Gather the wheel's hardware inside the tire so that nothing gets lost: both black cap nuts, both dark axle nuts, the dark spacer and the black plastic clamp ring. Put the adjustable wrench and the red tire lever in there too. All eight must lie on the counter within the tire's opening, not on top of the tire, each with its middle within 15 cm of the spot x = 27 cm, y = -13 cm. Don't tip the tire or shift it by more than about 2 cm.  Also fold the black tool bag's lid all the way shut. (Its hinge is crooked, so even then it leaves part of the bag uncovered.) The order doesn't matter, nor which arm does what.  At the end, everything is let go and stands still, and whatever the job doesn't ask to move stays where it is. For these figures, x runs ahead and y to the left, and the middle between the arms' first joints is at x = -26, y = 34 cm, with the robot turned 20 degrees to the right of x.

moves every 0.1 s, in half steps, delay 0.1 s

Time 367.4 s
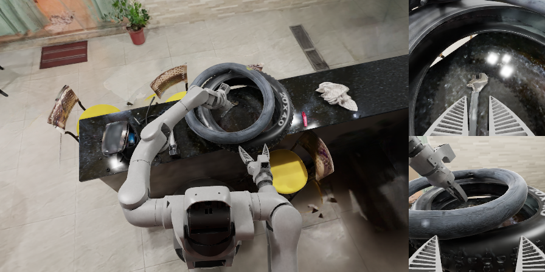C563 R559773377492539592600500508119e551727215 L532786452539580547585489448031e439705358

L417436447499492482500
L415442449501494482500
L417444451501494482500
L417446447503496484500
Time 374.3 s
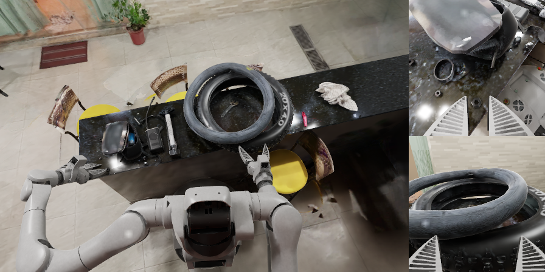C563 R559773377492539592600500508119e551727215 L365793353533583545581500441031e378689246

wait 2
L500510502500486500500
L500522506500470500500
L506530502498464500500
L508532499496464500500
L508528501498466498500
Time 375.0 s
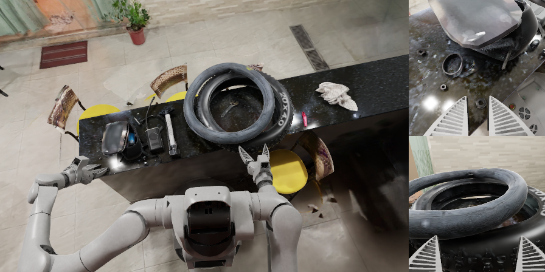C563 R559773377492539592600500508119e551727215 L364797356521583552592501461031e380690242

L506526500498470498500
L506518500500480500500
L508514503500492500500
L508514501
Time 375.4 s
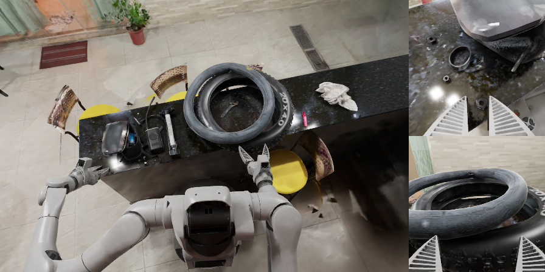C563 R559773377492539592600500508119e551727215 L365801356513583554597501474031e381693239

L506514502
L506512502
L506508504
L506508504
